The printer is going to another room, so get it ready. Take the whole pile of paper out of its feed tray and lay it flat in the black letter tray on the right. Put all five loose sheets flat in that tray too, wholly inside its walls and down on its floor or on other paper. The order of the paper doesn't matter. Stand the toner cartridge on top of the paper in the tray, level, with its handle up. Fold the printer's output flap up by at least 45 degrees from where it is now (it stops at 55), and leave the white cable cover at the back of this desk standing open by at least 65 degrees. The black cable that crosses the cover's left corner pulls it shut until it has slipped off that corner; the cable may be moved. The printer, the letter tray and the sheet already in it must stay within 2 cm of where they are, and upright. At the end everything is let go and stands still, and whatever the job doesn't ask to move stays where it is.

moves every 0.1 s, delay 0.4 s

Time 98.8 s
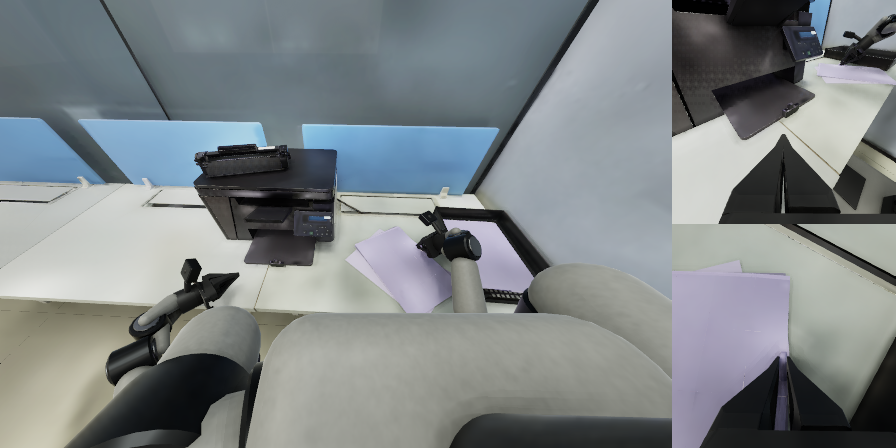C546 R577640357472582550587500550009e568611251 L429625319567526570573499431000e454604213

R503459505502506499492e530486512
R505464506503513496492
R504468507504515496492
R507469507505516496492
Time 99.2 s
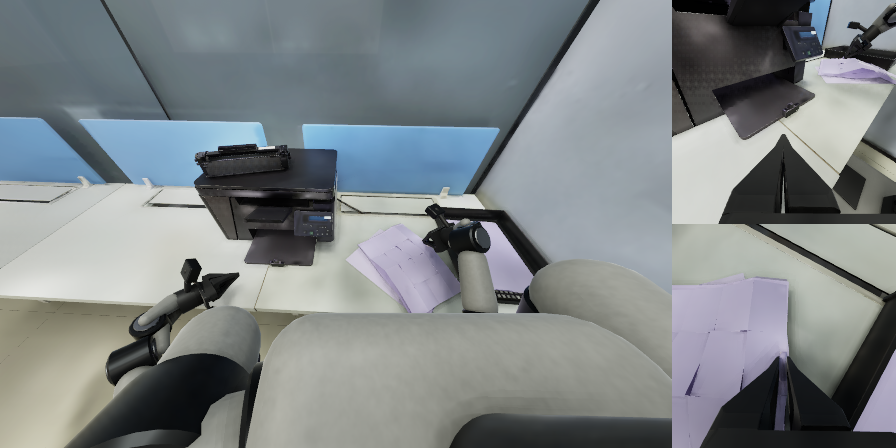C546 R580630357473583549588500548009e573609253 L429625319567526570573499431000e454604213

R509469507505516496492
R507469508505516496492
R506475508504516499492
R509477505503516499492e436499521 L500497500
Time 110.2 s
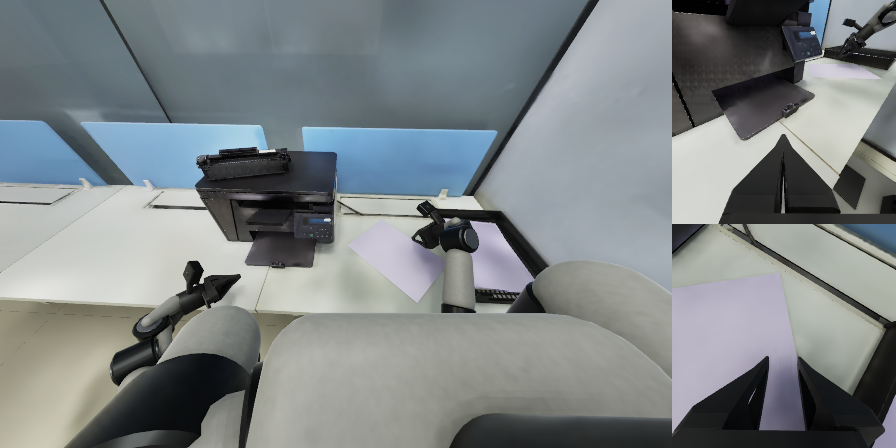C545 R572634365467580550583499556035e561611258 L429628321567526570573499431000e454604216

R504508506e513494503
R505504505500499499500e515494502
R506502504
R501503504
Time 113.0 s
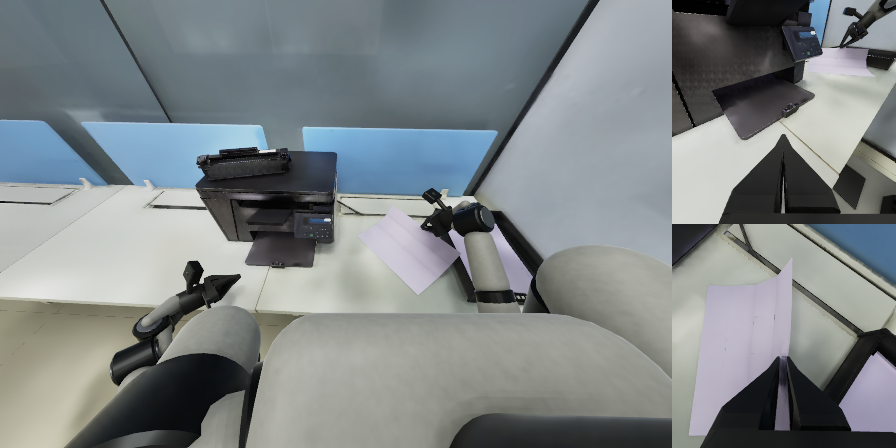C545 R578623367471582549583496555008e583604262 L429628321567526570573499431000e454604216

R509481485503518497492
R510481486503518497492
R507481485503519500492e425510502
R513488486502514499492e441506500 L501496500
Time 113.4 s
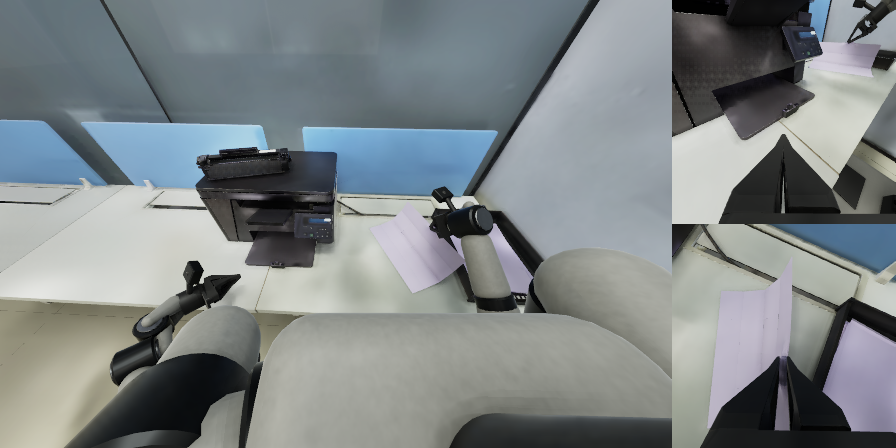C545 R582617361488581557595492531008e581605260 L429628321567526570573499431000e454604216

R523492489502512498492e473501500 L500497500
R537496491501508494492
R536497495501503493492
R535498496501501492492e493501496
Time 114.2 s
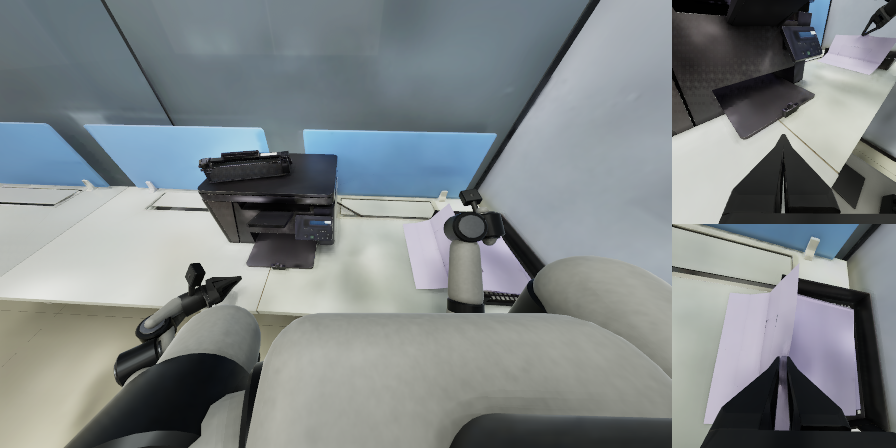C545 R604610353522577559597475497008e565608260 L431628321567526569572499431000e455601217

R522501498500501496492
R531499498500501493492
R538500497500502492492
R521498500501500495492
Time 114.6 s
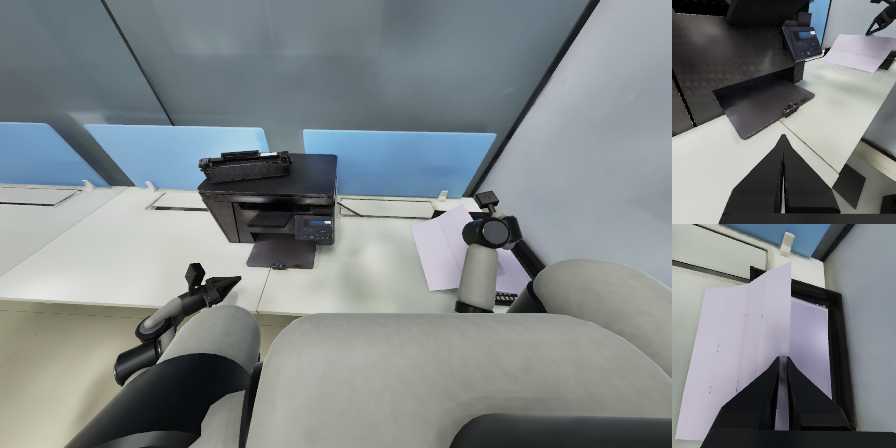C545 R618610352530574559594466495008e564608259 L431628322567526570572500431000e455601217

R522499500501500495492
R530501500501500494492
R538505497500502493492
R520500501500500496492
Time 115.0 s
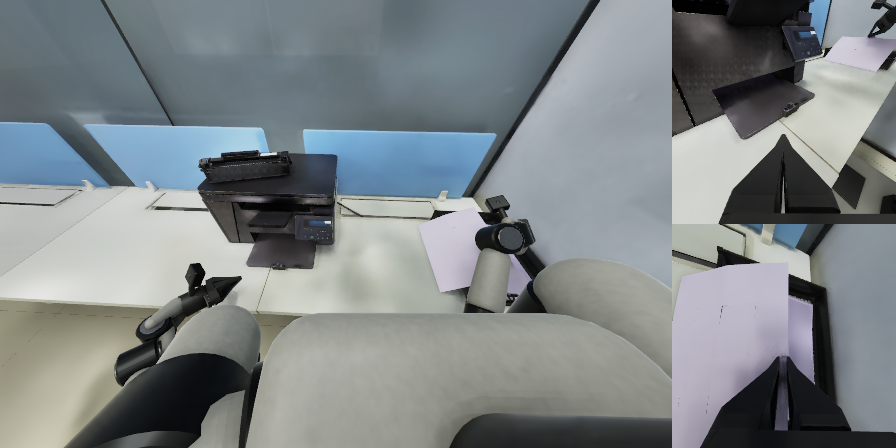C545 R629613351538572558590458494008e565608258 L431628322567526570572499431000e455601217

R518503502
R525508502
R532514499
R517507501
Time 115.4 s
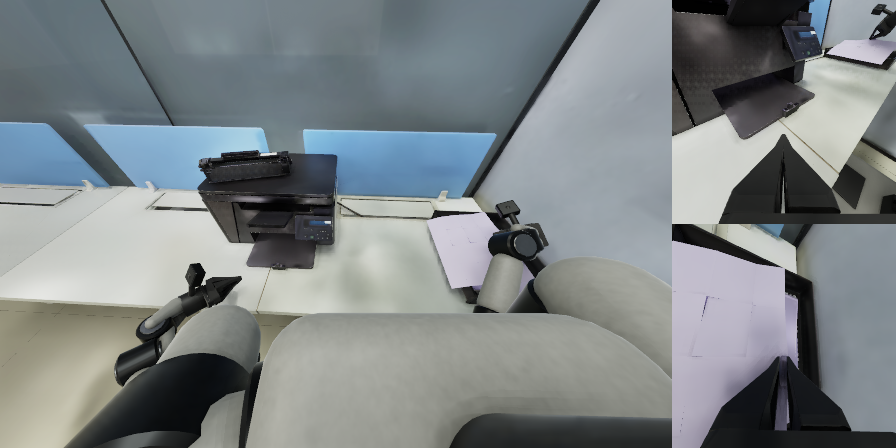C545 R641616350544569557587451494008e567607259 L431628322567526570572499431000e455602217

R516506503
R521510503
R524515499
R513506500
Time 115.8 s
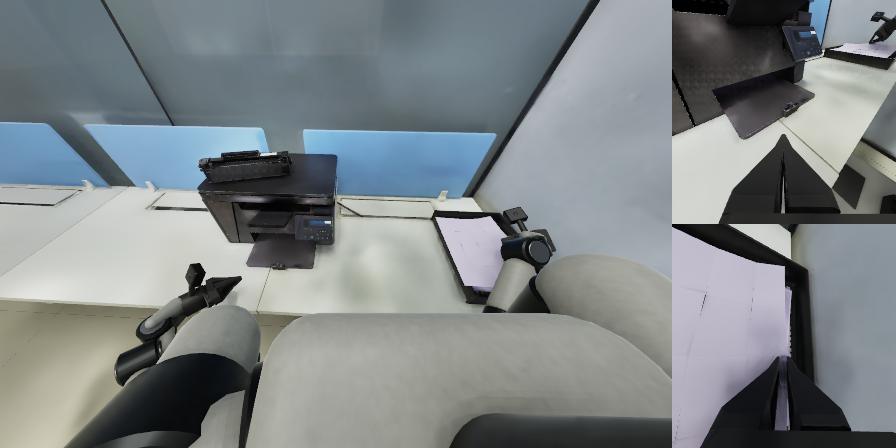C545 R650622350543570557587451494008e570606260 L431628321567526570572499431000e455602217

R507503503
R505505504 L500498500
R505509501
R503504500
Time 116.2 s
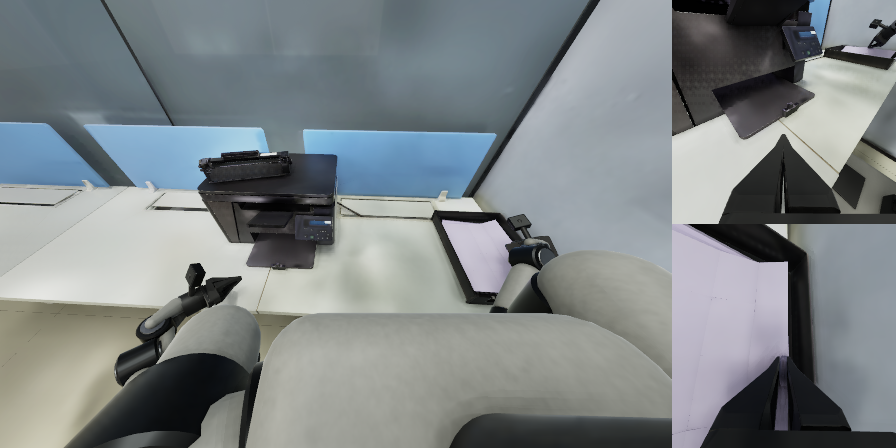C545 R658629350543570557587451494008e572605262 L431628321567526570572499431000e455602217

R503500501
R502500502
R503502501
R503502501
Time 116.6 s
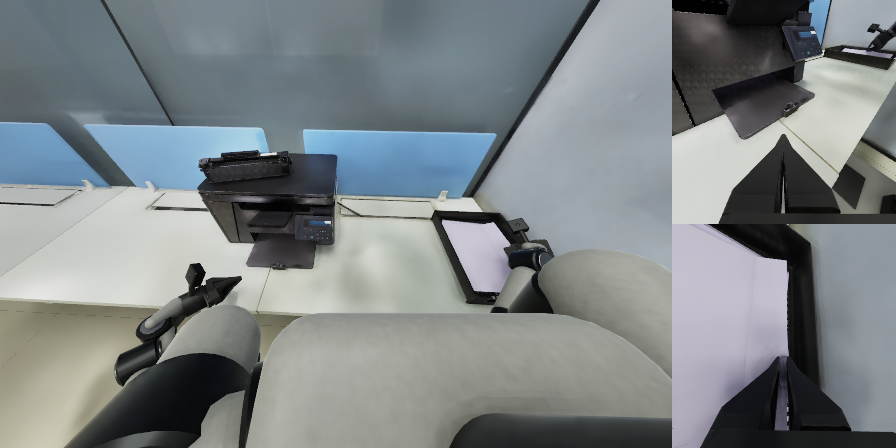C545 R659633350543569558587450494008e573605262 L431628321567526570572499431000e455602217

R503502501
R503501501
R502498501
R502496501
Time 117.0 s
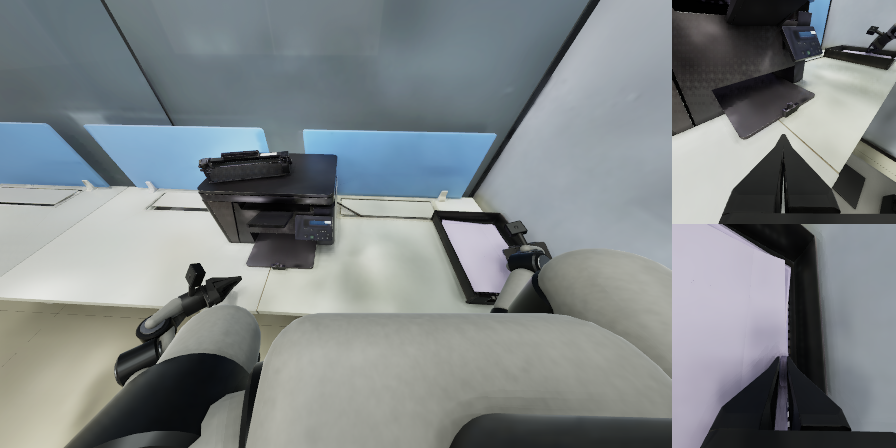C545 R660636350543569558587450494008e573605263 L431628321567526570572499431000e455602217

R501495501
R501495501
R501495501
R501495501
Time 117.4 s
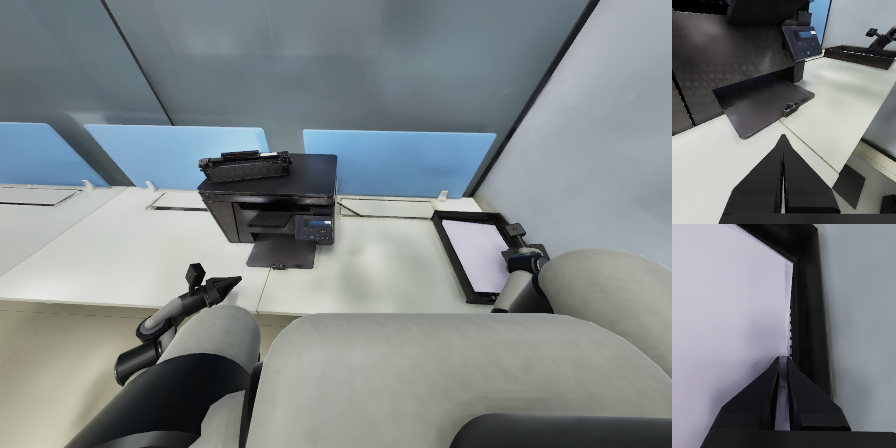C545 R661638350543569558587450494008e573605263 L431628321567526570572499431000e455602217

R501496501
R500496501
R500497501
R500498501
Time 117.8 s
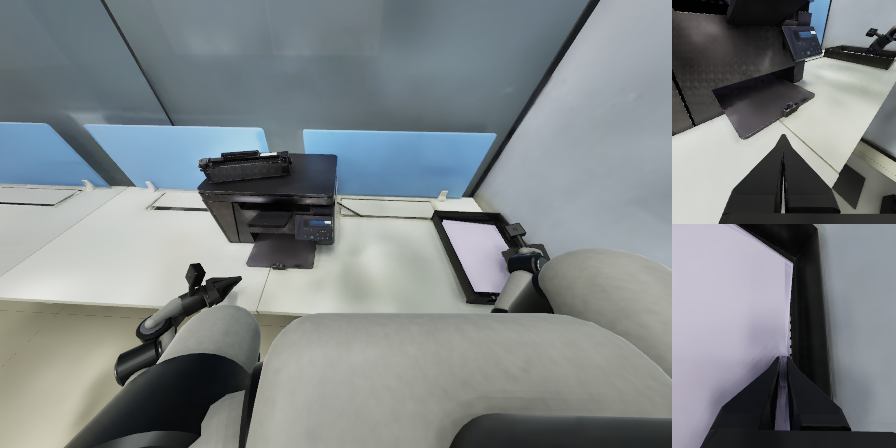C545 R661638350543569558587450494008e573605263 L431628321567526570572499431000e455602217

R500498501
R500498500
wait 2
R500499500500500500514
R500499500500500500514
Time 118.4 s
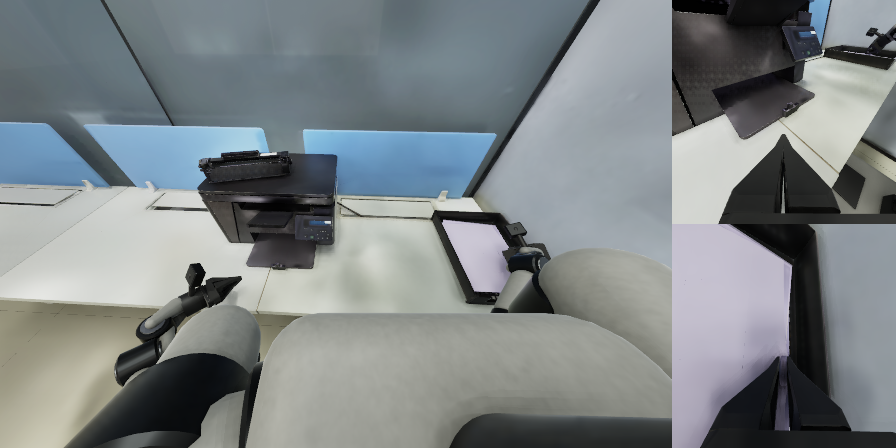C545 R661637350544569558587450494008e573605263 L431628321567526570572499431000e455602217

R500499500500500500512
hold
hold
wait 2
R487479500
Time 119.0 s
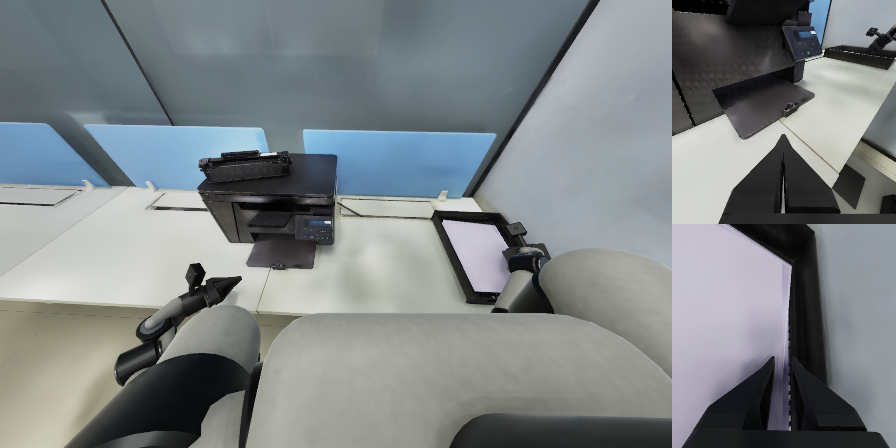C545 R661637350544569558586450494021e573605263 L431628321567526570572499431000e455602217

R475459500
R466452503
R465460503
R465478502497496504524
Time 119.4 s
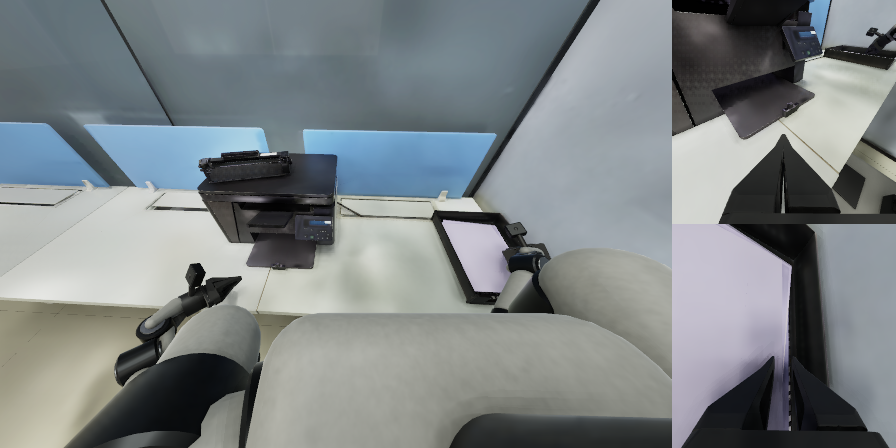C545 R661636350544569558586450494021e572605263 L431628321567526570572499431000e455602217

R465488507495490505524
R472495506494490505513
R473495506494491504500
R468494509494490505500
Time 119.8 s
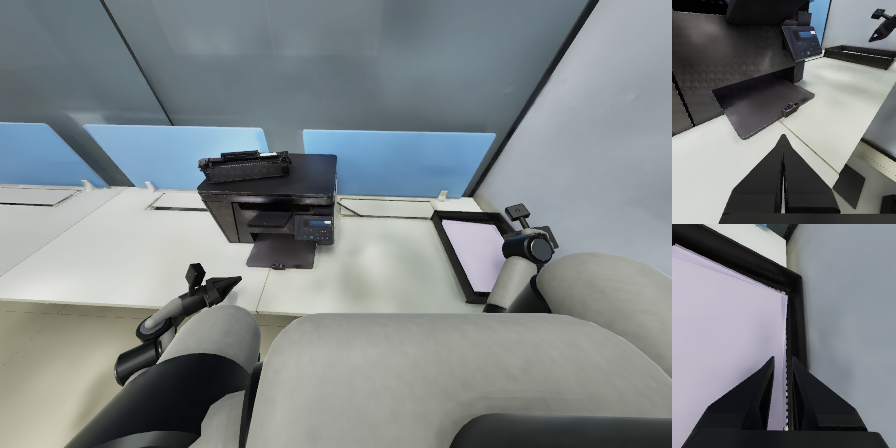C545 R649617352543568559586450494026e570606261 L431628321567526570572499431000e455602217

R469494511495490504500e515495498
R473493509495490504500e517494499
R468491511494488505500
R470491511495490504500
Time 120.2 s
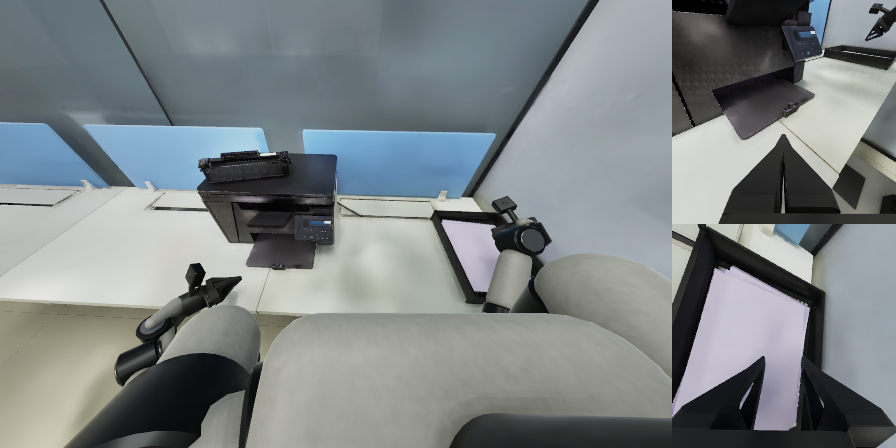C545 R636615355530575559589456510044e572606260 L431628321567526570572499431000e455602217

R471491512496490504500
R469492512495489505500
R472493511495490504500e524487505
R473494512495490504500e528484506
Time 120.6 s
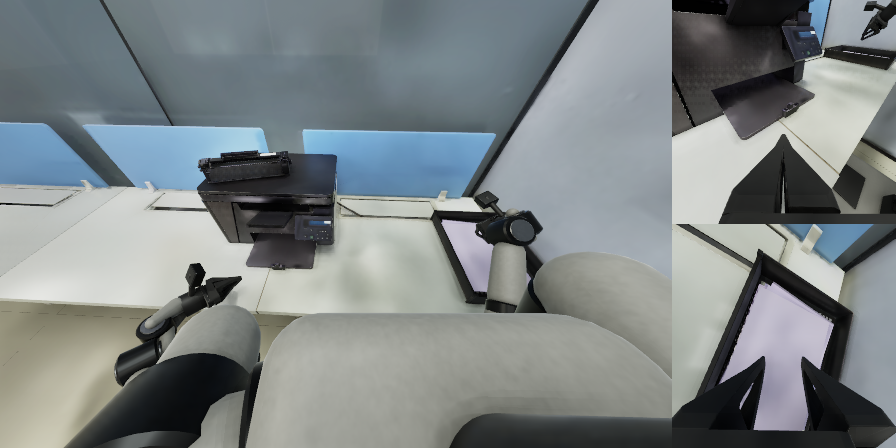C545 R624614359516581556589464527044e578604260 L431628321567526570572499431000e455602217

R470498512493488505500
R475499510495490505500
R476500512497490500500e518486506
R471504514498488496500e521483506
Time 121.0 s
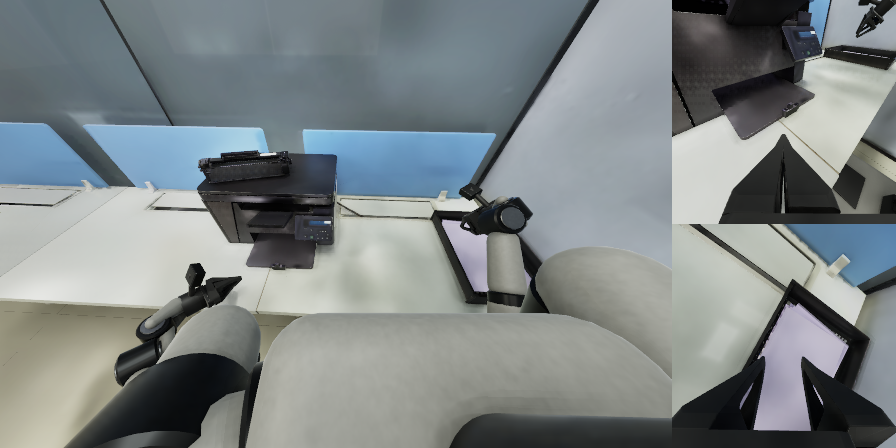C545 R612611364503585553586471542044e584601262 L431628321567526570572499431000e455602217

R479503511499491495500
R484503511500492493500
R476508515500488491500
R479507512500490494500e511487507
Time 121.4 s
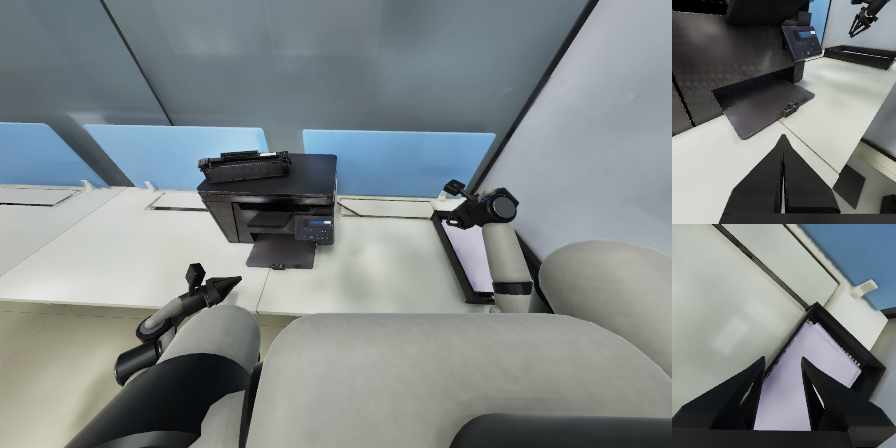C545 R600612369492588547579477557044e590597266 L431628322567526570572499431000e455602217

R485506513500491493500e512486509
R484509516500489490500
R483508512500491493500
R482509512501492493500
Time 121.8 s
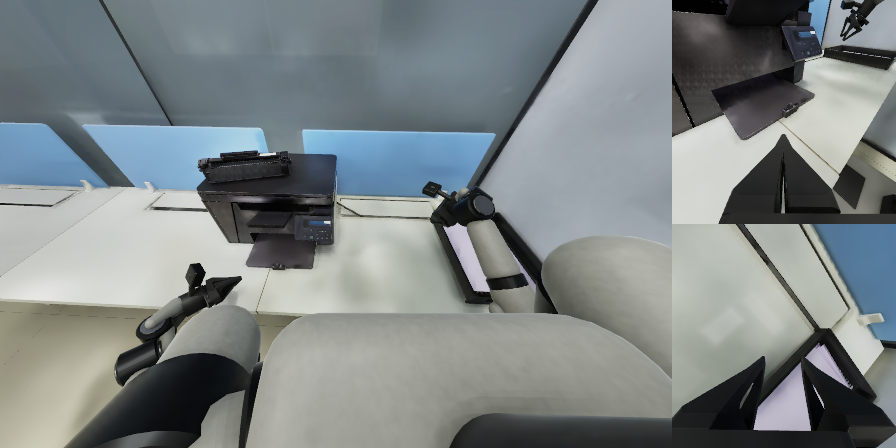C545 R589615374492589546566471569044e593594268 L431628321567526570572499431000e455602217

R479510518502488491500
R480507513500490494500
R483507513500492493500e498491513
R479509518501489491500
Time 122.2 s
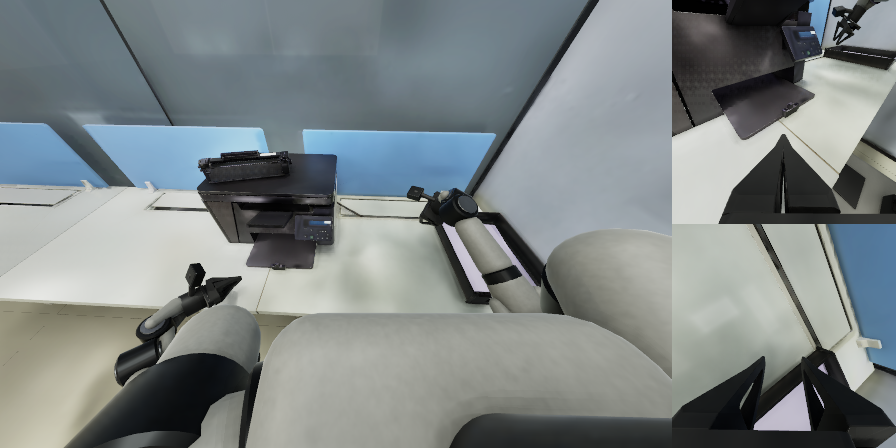C545 R583619379496589545554464576044e595590272 L431628321567526570572499431000e455602217

R481507513501490494500
R485505512501492494500
R483506514501491492500
R479508513501490493500
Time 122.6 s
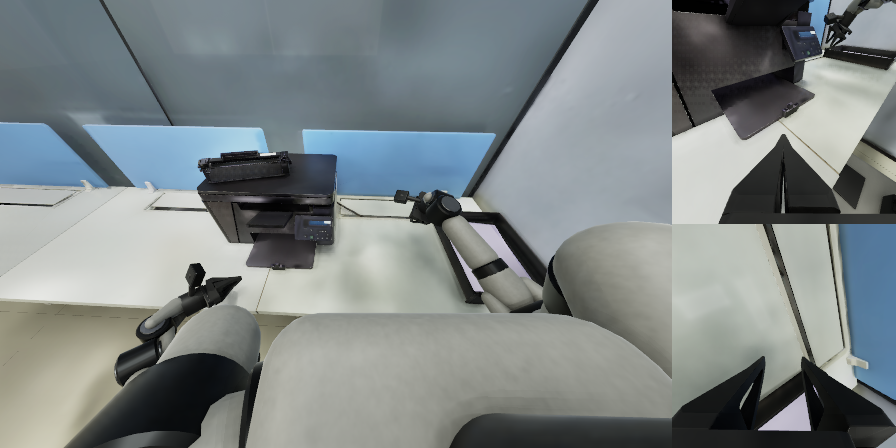C545 R575624385499589545537458583044e593589276 L431628321567526570572499431000e455602217

R488503508501494496500
R493501508501496497500
R491503508500495496500
R488504507500495496500
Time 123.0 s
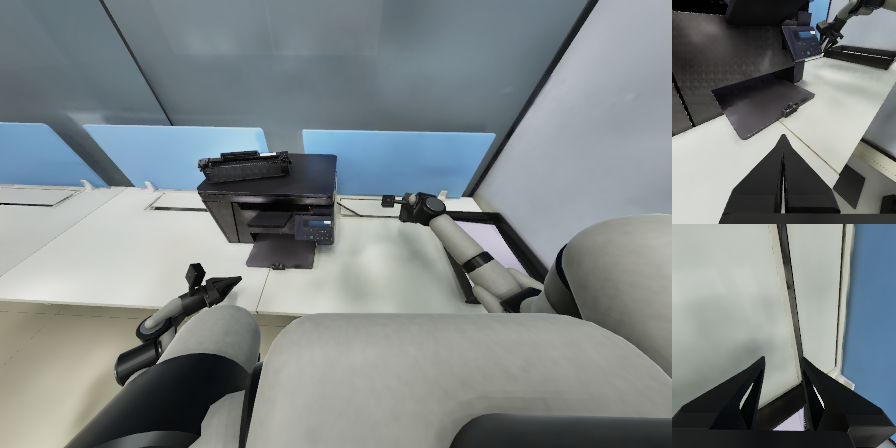C545 R568628390501589546522455587044e591587281 L431628321567526570572499431000e455602217

R490502506501496497500
R493500505501497497500
R494501504500497497500
R493502504500496498500
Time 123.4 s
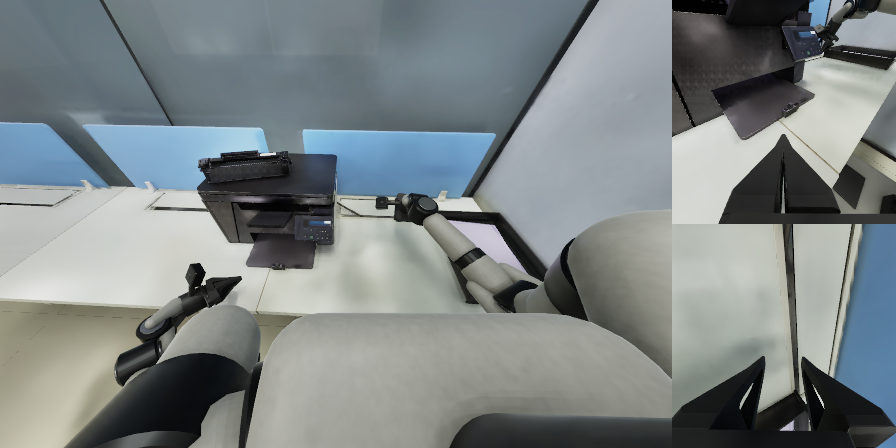C545 R564630393502589546514454588044e589586284 L431628321567526570572499431000e455602217

R493501505501497498500
R494501503500498498500
R496500501
R499498501
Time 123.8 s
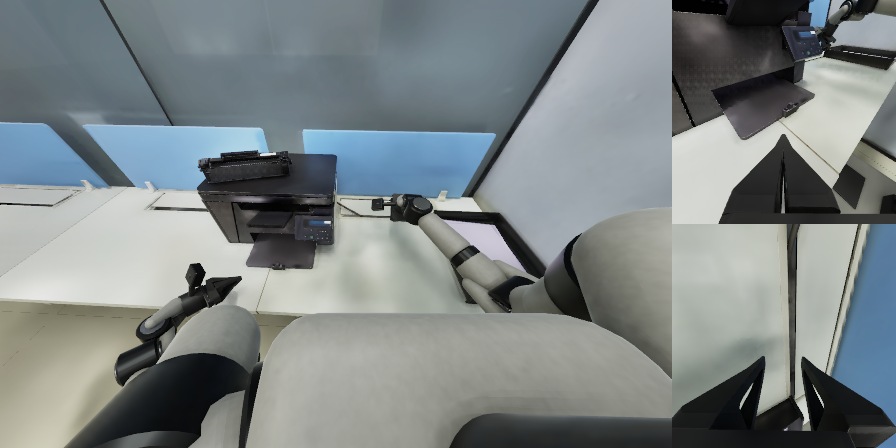C545 R562631395502588547508453588044e587585285 L431628321567526570572499431000e455602217

hold
hold
hold
hold
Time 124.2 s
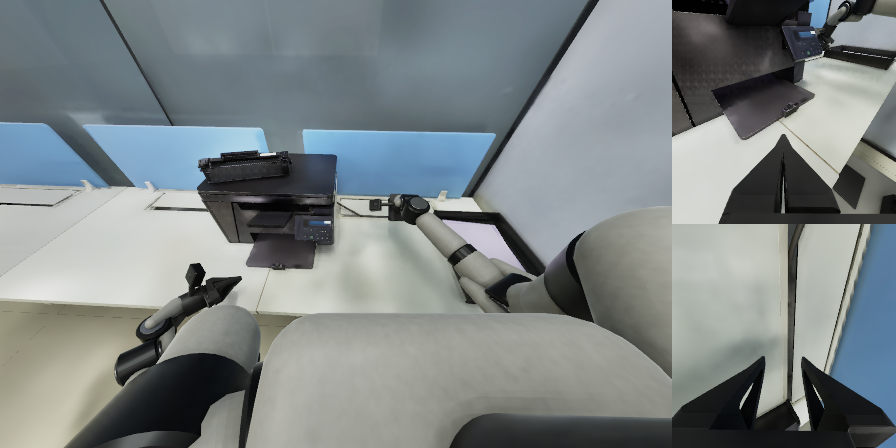C545 R560632396502588547506453588044e586585286 L431628321567526570572499431000e455602217

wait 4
B505500500
B510500500
B514500500
B517500500
B518500500
B518500500
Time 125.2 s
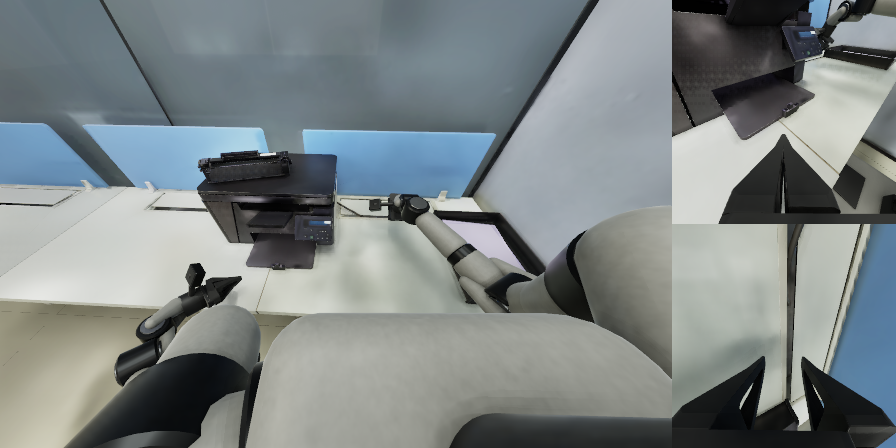C545 R560632396503588547505453588044e586584287 L431628322567526570572499431000e455602217

B519500500
B518500500
B514500500
B509500500
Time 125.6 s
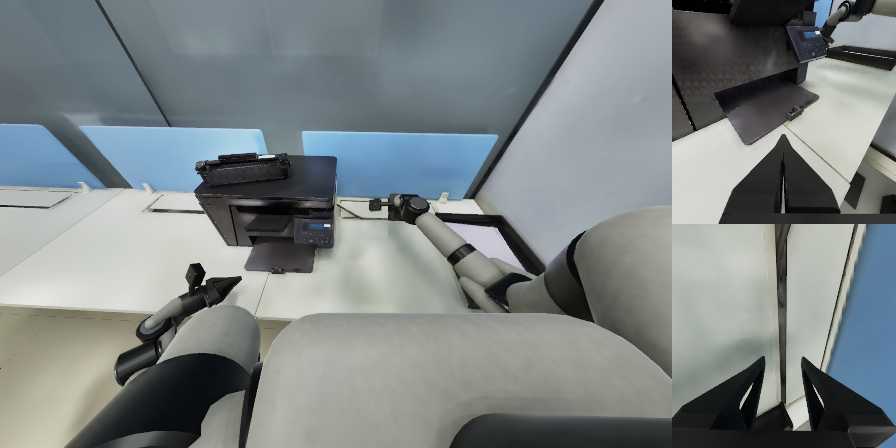C545 R558633397503588547506453588044e583585288 L428629323567526569572499430000e452603219

hold
hold
hold
hold
